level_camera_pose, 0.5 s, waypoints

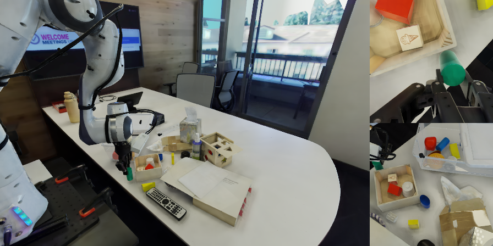R -286 581 690, -1 100 -1, -10 -1 -99, 28. Camera 647, 0 43 90, 100 1 0
R428645422499600499490499401028

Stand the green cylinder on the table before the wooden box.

R429648424499600499490499401000
